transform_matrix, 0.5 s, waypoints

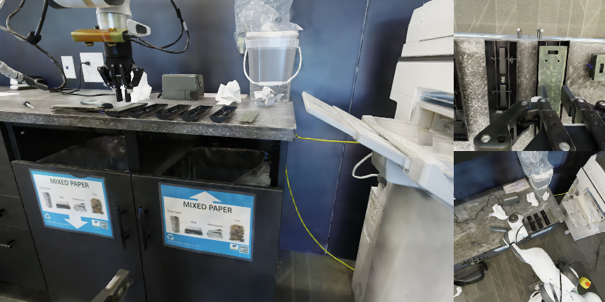R 718 193 47, -1 1 -100, -1 100 1, 25. Camera 26 -262 149, 92 19 -33, 20 -98 1
matrix: -1.000 -0.012 -0.011 0.718 -0.012 1.000 0.014 0.193 0.011 0.014 -1.000 0.047; gripper: 0.025

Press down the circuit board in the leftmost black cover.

matrix: -1.000 -0.004 -0.003 0.722 -0.004 1.000 0.000 0.191 0.003 0.000 -1.000 0.027; gripper: 0.009
